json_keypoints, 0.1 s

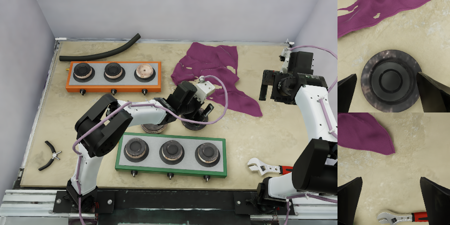R 337 -355 163, 54 -8 -84, -15 -99 0, 87. L 350 -89 57, 50 -61 -61, -77 -64 0, 87. Camera -175 32 962, 49 -1 -87, 1 -100 1
{"right": {"points": [272.4, -345.0, 264.1, 344.8, -302.0, 163.3, 328.5, -407.5, 163.2]}, "left": {"points": [289.2, -15.1, 129.5, 308.2, -122.9, 56.7, 391.0, -54.8, 56.5]}}

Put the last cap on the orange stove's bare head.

{"right": {"points": [272.4, -345.0, 263.9, 345.0, -301.5, 163.2, 328.5, -408.1, 163.0]}, "left": {"points": [286.3, -16.4, 118.9, 303.9, -123.1, 43.8, 387.4, -54.3, 43.5]}}
